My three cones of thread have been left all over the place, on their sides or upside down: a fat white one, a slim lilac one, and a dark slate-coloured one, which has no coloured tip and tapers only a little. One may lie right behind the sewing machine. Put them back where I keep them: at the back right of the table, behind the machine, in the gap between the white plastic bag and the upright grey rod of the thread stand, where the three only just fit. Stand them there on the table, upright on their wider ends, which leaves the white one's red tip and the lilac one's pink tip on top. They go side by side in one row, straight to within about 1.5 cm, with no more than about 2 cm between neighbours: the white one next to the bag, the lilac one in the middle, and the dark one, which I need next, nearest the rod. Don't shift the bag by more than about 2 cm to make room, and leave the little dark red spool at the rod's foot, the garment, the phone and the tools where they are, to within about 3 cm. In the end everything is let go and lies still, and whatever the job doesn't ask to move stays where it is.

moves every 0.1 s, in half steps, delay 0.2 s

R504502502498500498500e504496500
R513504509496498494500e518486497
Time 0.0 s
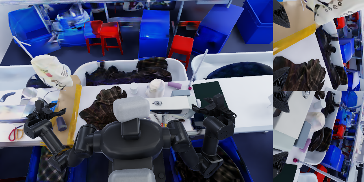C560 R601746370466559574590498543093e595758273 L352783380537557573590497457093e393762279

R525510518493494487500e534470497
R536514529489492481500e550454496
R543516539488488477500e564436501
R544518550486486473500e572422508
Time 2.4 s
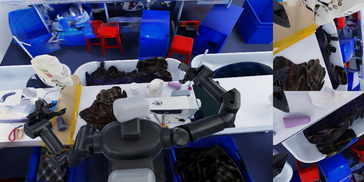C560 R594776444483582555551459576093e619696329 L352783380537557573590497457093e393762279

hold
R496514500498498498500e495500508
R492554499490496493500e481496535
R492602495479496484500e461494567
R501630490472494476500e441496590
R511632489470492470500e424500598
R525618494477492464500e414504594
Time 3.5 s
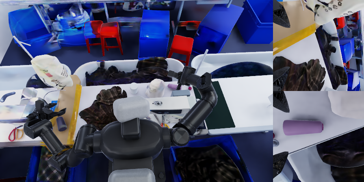C560 R595811445509594532531466589093e598695356 L352783380537557573590497457093e393762279

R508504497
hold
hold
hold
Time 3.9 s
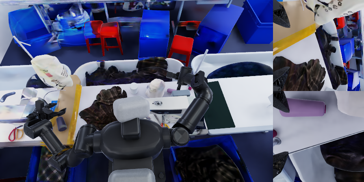C560 R596812445512594532529466589093e593696359 L352783380537557573590497457093e393762279

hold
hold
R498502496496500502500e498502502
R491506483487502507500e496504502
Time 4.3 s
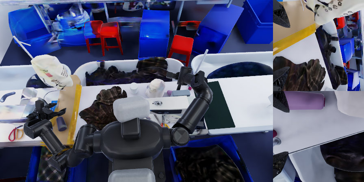C560 R596813445512594532529466589093e593696359 L352783380537557573590497457093e393762279

R482510473481504515500e494508504
R471508464474506520500e494510506
R467504457470506524500e492512505
R463496459472504526500e492512505
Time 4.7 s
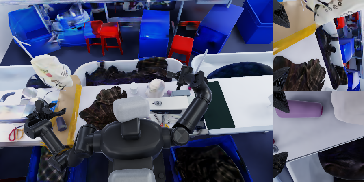C560 R593814440505598520533479592093e593697359 L352783380537557573590497457093e393762279

R469490463474502522500e492510505
R474488470479500516500e494510506
R483492485489500511500e496506504
R494496496e498502502
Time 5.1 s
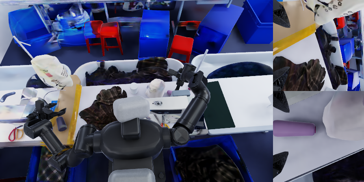C560 R586813430488599500536505593093e591699360 L352783380537557573590497457093e393762279

hold
hold
hold
hold
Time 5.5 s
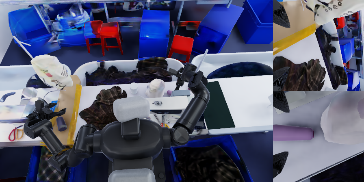C560 R584813429484599497536509593093e591700361 L352783380537557573590497457093e393762279

R498510502500500500488
R496524500500500500488
R494532498498500498491
R496530498
R496524500
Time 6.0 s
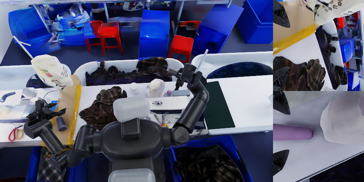C560 R584815429484599497536509593083e590702361 L352783380537557573590497457093e393762279

R498522498
R496522500
R496520500
R496518500
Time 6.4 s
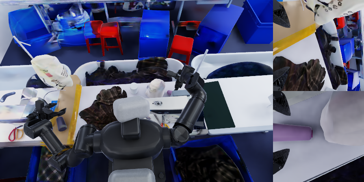C560 R583820429485599496536509593081e588705362 L352783380537557573590497457093e393762279

R496516500
R496514500
R498514500
R498512500
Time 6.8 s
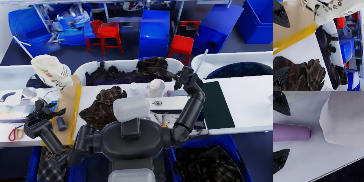C560 R582823429485599496536509593081e587708363 L352783380537557573590497457093e393762279

R498512500
R498510500
R498508500
R498508500
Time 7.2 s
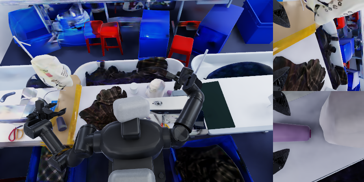C560 R582826429485599496536509593081e586710363 L352783380537557573590497457093e393762279

R498508502
R498508502
R498506500
R498506498
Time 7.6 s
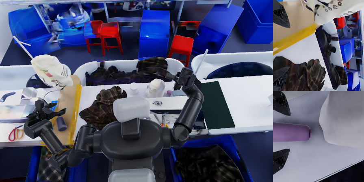C560 R582827429485599496536509593081e585711363 L352783380537557573590497457093e393762279

R498506500
R498506500
R498506500
R498506500
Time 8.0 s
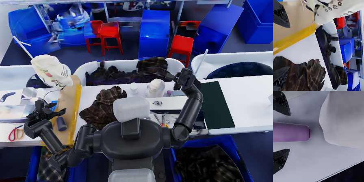C560 R582828429485599496536509593081e585712363 L352783380537557573590497457093e393762279

R498506500
R498506502
R498506502
R498506500
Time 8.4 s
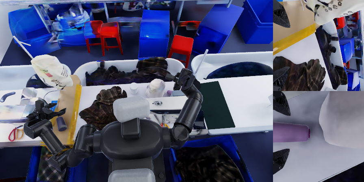C560 R582829428485599496536509593081e585712363 L352783380537557573590497457093e393762279

R498504500
hold
hold
hold
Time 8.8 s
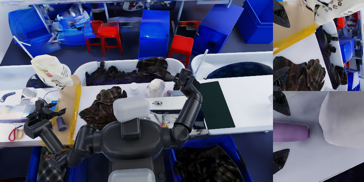C560 R582830429485599496536509593081e584713363 L352783380537557573590497457093e393762279

hold
R498500500500500502493
R500500500500500500493
R502500498500500500486
R500500498500500500486
R502498500500500500486
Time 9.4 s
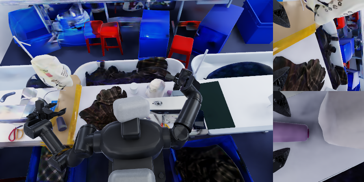C560 R581830429485599496536509593075e584713363 L352783380537557573590497457093e393762279

R502498502500500500486
R502500500500500500486
R500502500500500500486
R500502498500500500486
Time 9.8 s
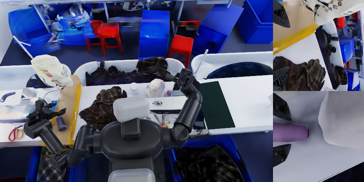C560 R581830429485599496536509593057e584713363 L352783380537557573590497457093e393762279

R500500500500500500486
R500500500500500500486
R500500500500500500486
R500500500500500500493
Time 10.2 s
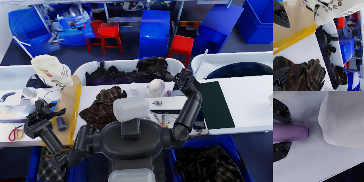C560 R581830429485599496536509593045e584713363 L352783380537557573590497457093e393762279

R500500500500500500493
R500500500500500500493
hold
hold
